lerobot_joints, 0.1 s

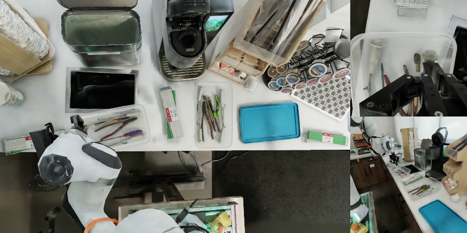R joints 19 13 24 -126 -26 150 141, 454 407 87, 26 7 -96, 94 19 27, 12. Camera 447 205 891, 6 -16 -98, -2 -99 16
{"j1.pos": 19.1, "j2.pos": 12.6, "j3.pos": 23.7, "j4.pos": -126.3, "j5.pos": -26.1, "j6.pos": 150.5, "j7.pos": 140.9, "grip.pos": 13}

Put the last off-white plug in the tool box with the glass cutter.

{"j1.pos": 21.1, "j2.pos": 16.3, "j3.pos": 21.9, "j4.pos": -123.7, "j5.pos": -31.4, "j6.pos": 150.1, "j7.pos": 145.9, "grip.pos": 0}
